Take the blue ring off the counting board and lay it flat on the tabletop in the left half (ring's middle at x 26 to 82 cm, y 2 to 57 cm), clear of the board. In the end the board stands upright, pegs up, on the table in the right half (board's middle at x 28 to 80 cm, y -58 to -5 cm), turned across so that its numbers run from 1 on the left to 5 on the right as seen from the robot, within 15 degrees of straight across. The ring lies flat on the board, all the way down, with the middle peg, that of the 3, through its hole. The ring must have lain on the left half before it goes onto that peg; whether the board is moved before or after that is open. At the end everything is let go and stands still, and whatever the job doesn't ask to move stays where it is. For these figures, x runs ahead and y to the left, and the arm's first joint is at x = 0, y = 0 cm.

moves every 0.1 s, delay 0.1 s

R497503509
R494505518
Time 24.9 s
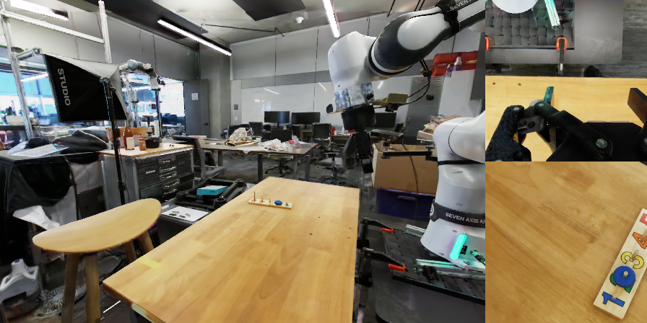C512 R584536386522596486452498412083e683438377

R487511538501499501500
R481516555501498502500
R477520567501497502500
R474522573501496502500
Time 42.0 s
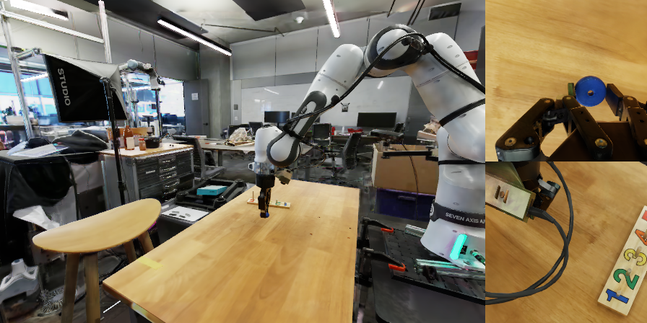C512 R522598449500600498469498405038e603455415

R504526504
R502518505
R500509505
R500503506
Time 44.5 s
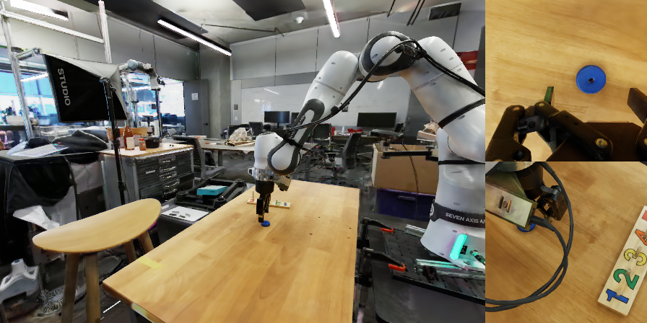C512 R521600452499600502468501405082e601457416

R522463553
R525481562498498499500
R524494566497498499500
R522501565497498498500
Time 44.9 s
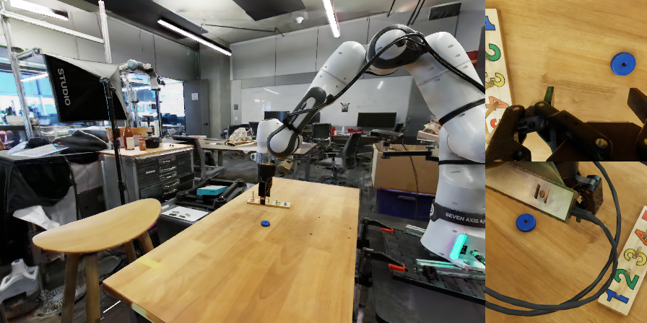C512 R525589468499600503467503406082e606453418

R517505563496498499500
R512506560496498499500
R508506552496498500500
R506505546496498500500
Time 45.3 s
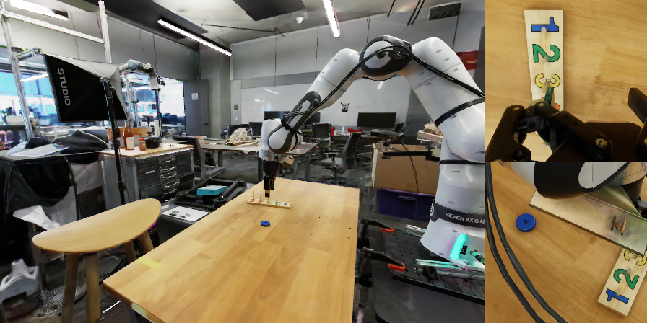C512 R531590487500600504467503406082e607456425

R504504533496498500500
R502503524496498500500
R500501512496498500500
R499500504496498500500
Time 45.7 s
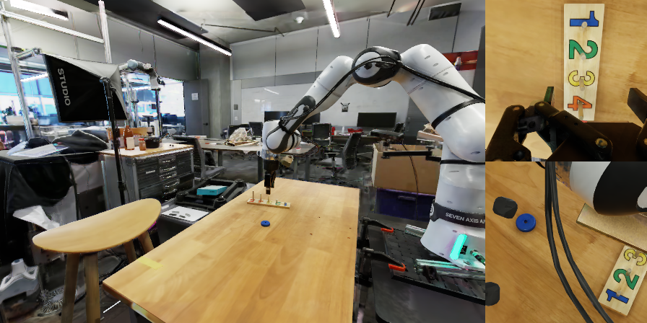C512 R534591501500600504467504406082e607461431

R499499499496498500500
R500498497496498500500
R500498497496498501500
R501498497496499501500
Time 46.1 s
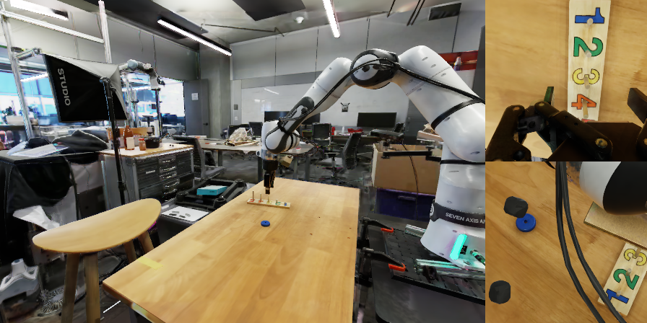C512 R533592502501600504468504405082e606462432

R501498498496499501500
R501499498
hold
hold
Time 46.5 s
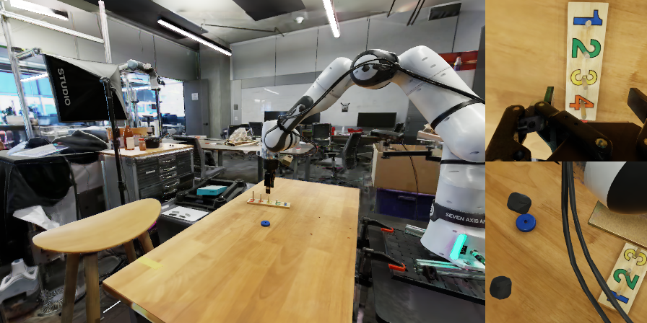C512 R534591502500600501469501405082e606462433

hold
hold
hold
hold
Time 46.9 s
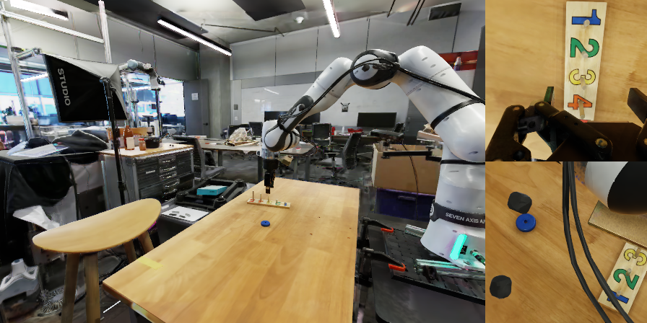C512 R533591501500600500469500405082e607462433

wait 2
R499506501
R497512502
R495524503500499500500
R493534505
R493538505
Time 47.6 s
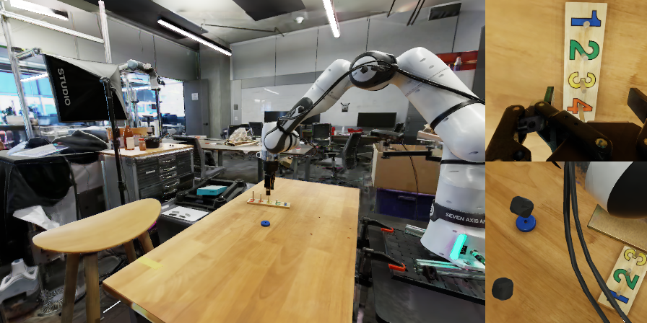C512 R534594501501600499469499405082e606464434

R493538506
R494529506
R494521506
R494511506
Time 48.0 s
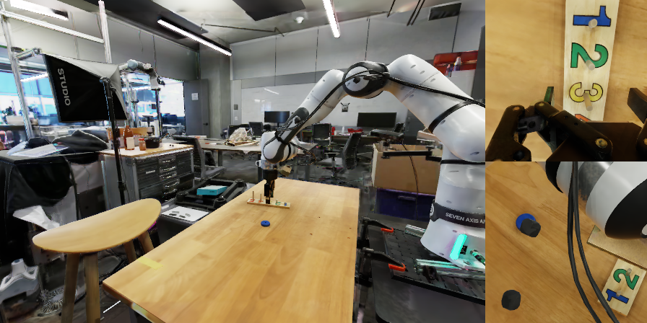C512 R534604501502600498469499405082e603469437

R494504506
R494501505
R494500504
R495500503
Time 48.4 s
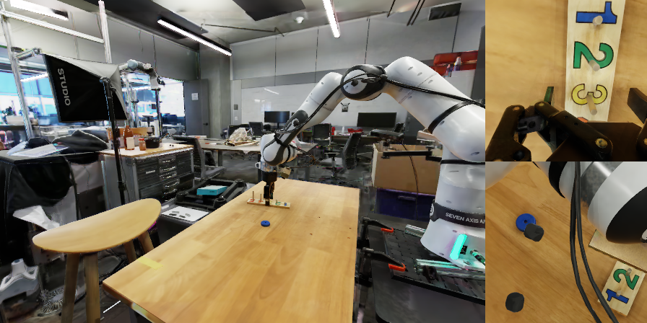C512 R533607501501600498469499405082e602471437

R496501503
R497501503
R498501502
hold
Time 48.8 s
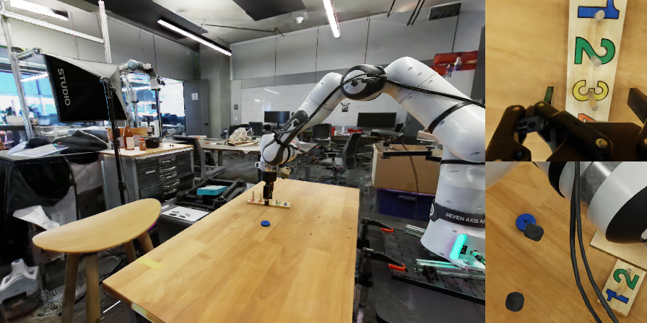C512 R532607502500600499470499405082e602471437

hold
hold
hold
R500500500500500500460
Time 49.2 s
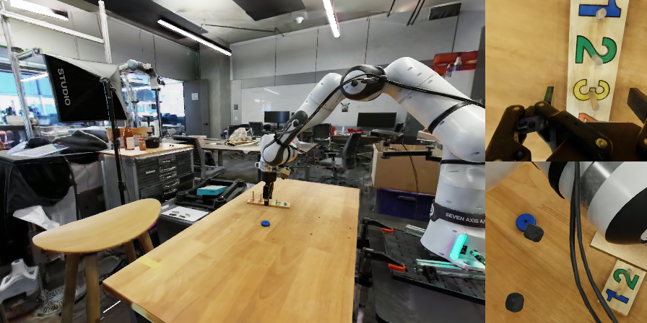C512 R532607502500600500470500405082e602472438

R500501500500500500460
R500501500500500500460
R500501500500500500460
R500501500500500500460
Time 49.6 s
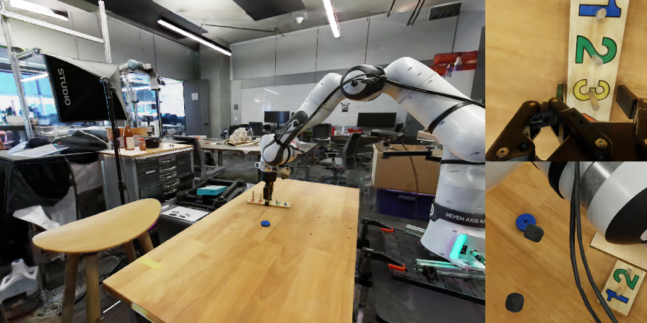C512 R532607502500600500470500405057e602472438

R500501500500500500460
R500501500500500500460
R500501500500500500460
hold
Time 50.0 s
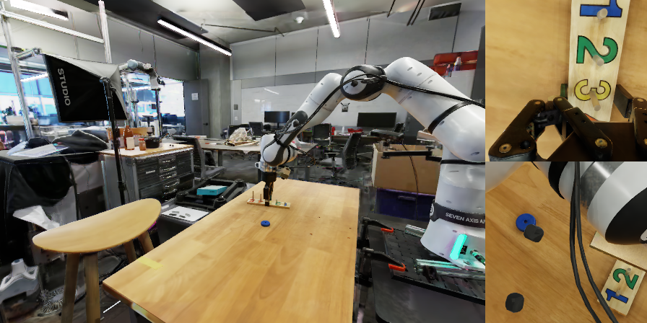C512 R532607502500600500470500405053e602472438

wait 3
R500491500
R500481500
R503470499500505499490
R506460497500510499490
R513460494500521499490
R519464491499530498490
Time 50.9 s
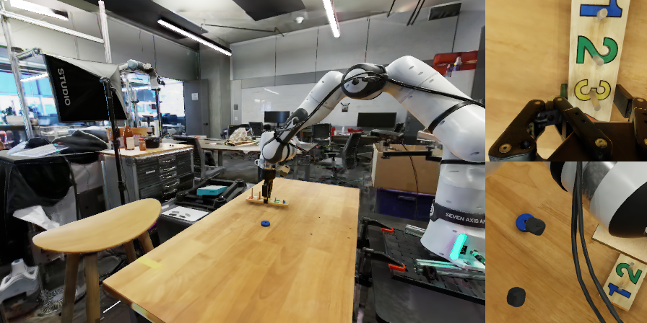C512 R530603504498600501465500406053e603470437

R526473487499536497490
R529479484499538497490
R530484482499539497490
R530485482499540497490
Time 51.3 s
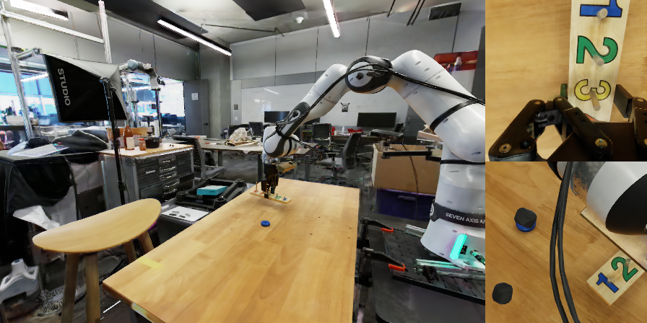C512 R534598503498600500436499423053e604465434

R530486483500540498490
R529487484500540498490
R528488485501540499490
R528488485501540499490
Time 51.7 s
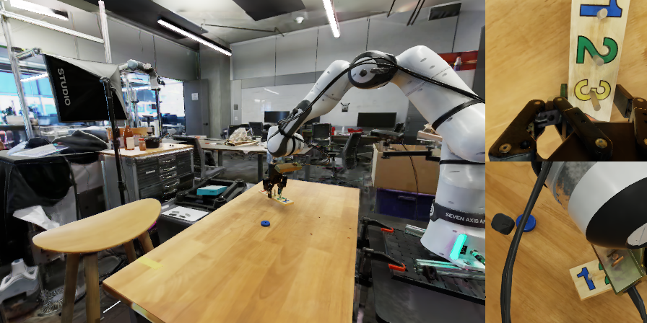C512 R540597501499600499412499453053e604462430

R528489485501541499490
R528490484500541499490
R527491484500541499490
R526492484500540499490
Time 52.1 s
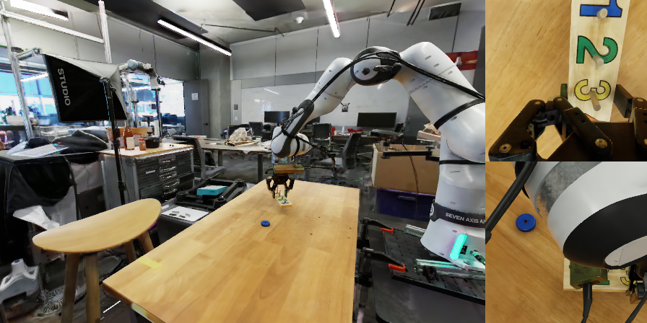C512 R546598499500600500400500491053e604460427

R525494485500540499490
R524496485500540500490
R520504486500537500490
R516511487500532500490
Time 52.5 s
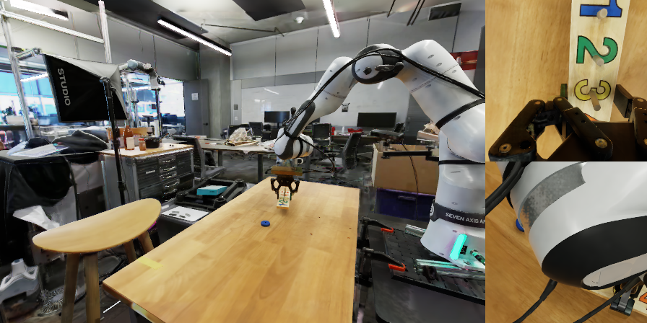C512 R552600498500600500404500529053e604459425

R512515489500522499490
R509518492501513499490
R506515495501508499490
R504512496501505499490
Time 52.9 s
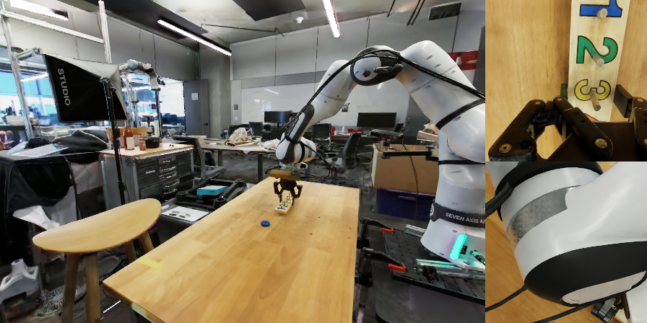C512 R555605496500600499412500548053e603460425

R502506495500504499490
R501501495500503499490
R501501495500503499490
R501501495
R501501495
R501501495
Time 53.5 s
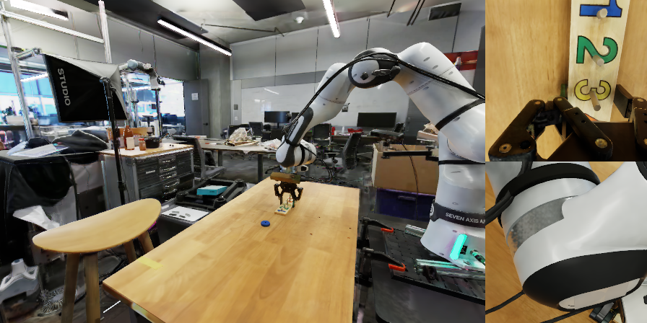C512 R555607496500600500413500549053e601461425

R501501495
R502501496
R503501497
R504501497
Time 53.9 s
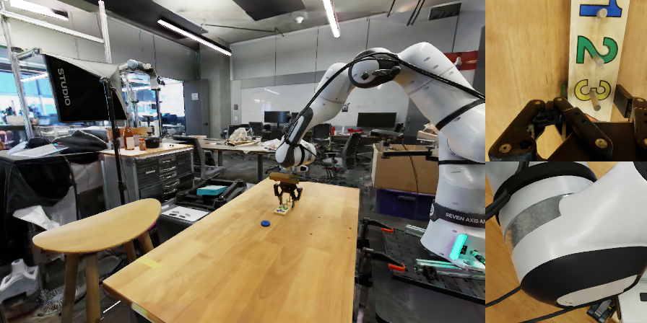C512 R554607495500600500414500551053e601461425

R504501498
R504501498
R504501498
R504501498
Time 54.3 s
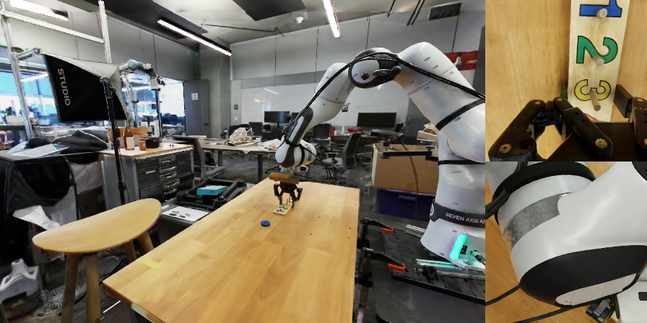C512 R554607495500600500414500551053e601461424

R504501498
R504501498
R504501499499500500530
R503501499499500500530
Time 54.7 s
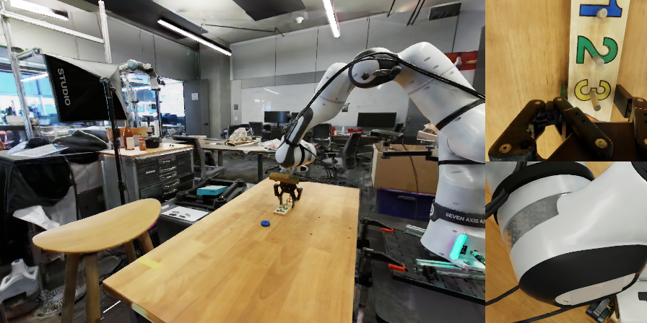C512 R554607495500600500414500551053e601461424

R503501499499500500530
R500498501500499500522
R495486504501499501513
R494476505501499502505
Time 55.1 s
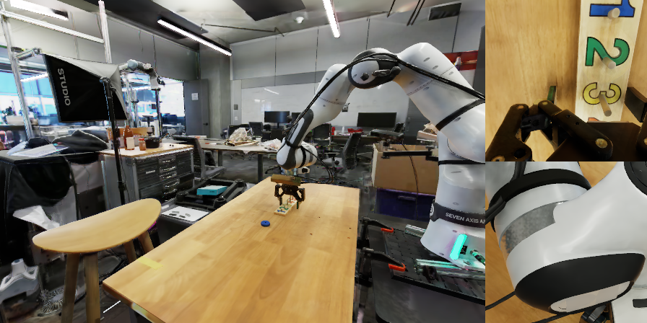C512 R557609493502600499414502551080e601461424

R492457501
R491441497
R481443476
R472451457
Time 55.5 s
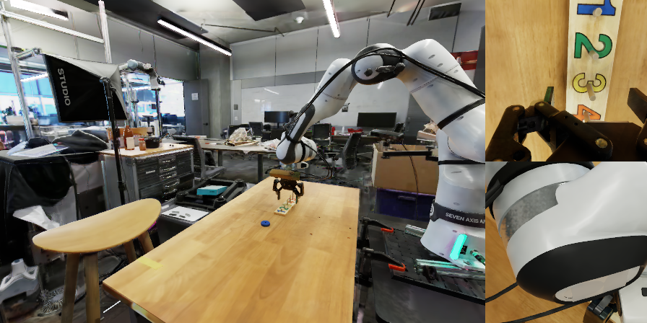C512 R554601495501600501414500551082e603458422

R465468441
R463482435
R463490435
R463492438
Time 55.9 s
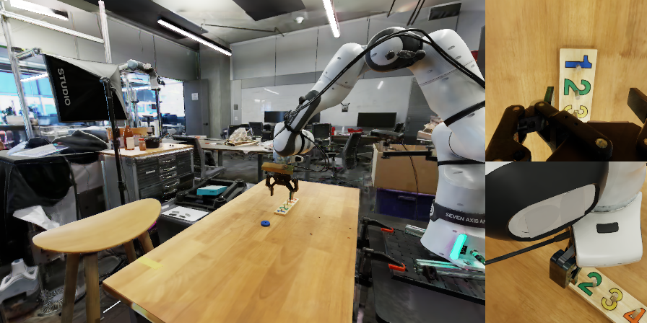C512 R543593479500600500414500550082e605453413

R462495441
R461496443
R464507449
R466517456
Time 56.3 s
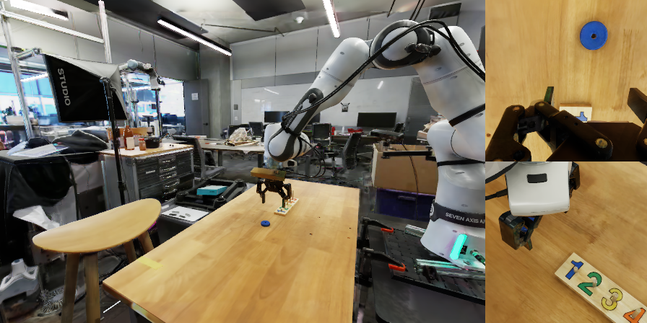C512 R532593462500600500414501550082e603452406

R474528474
R480536489
R486533500
R488527505
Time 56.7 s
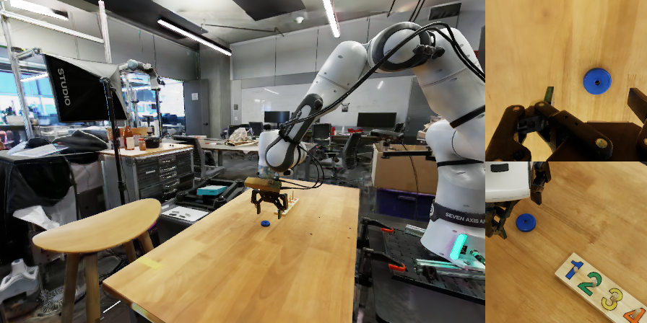C512 R526601449502600500413502550082e598456403

R487515505
R487505505
R487499504
R487497503
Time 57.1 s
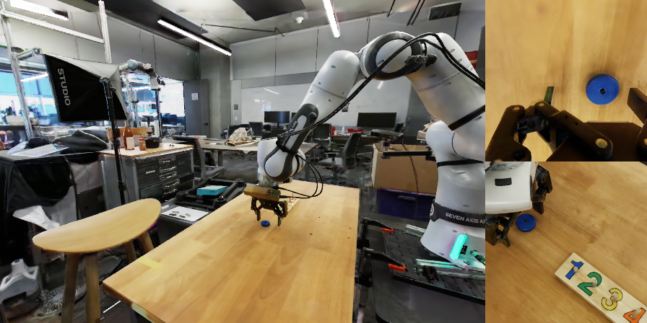C512 R526607449503600501413502550082e594460403

R488497502
R489497502
R491498502
R494499502
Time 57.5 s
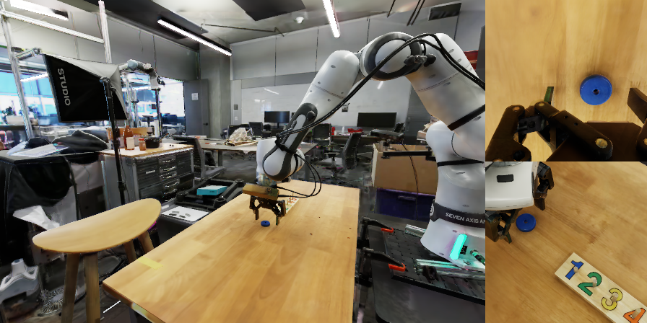C512 R524606450501600500414501551082e594460404

R497501501
hold
hold
hold
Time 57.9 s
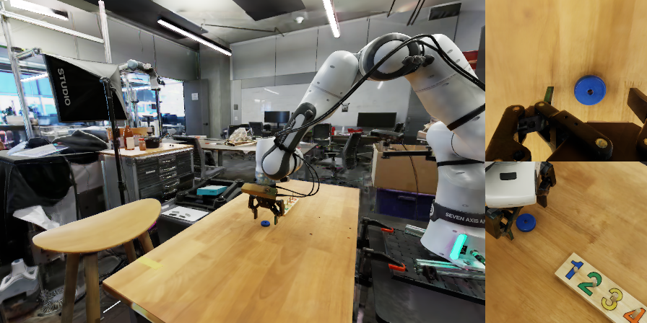C512 R523606450500600500414500551082e594460404

hold
hold
hold
R500499500500500500460
R500499500500500500460
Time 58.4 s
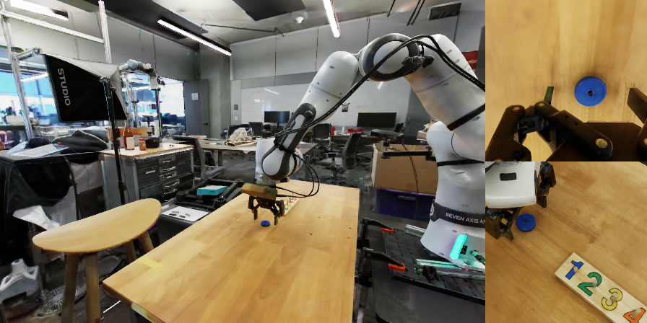C512 R523606450500600500414500551081e594461404

R501499500500500500460
R501499500500500500460
R501499500500500500460
R501499500500500500460
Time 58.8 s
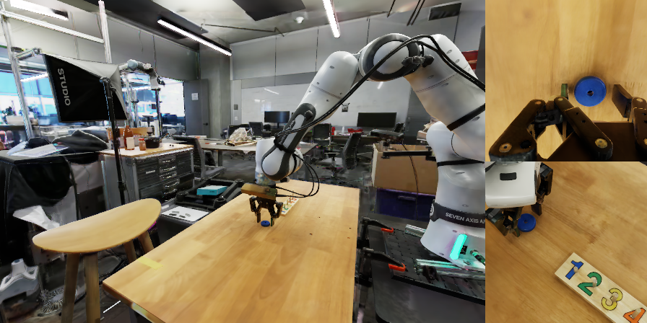C512 R523606450500600500414500551048e594461404

R501499500500500500460
R501500500500500500463
R501500500500500500463
R501500500500500500463
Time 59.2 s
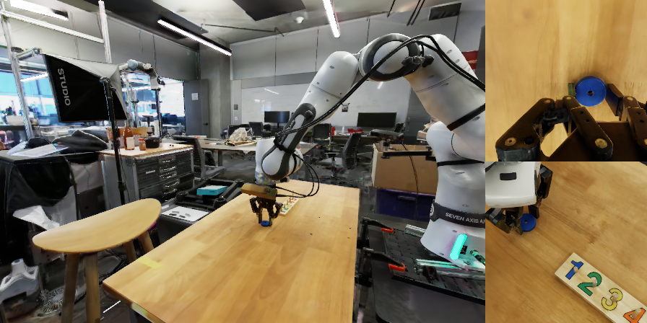C512 R523606450500600500414500551037e594461404

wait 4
R501491500
R501482500
R505465505
R509449509
R524449523
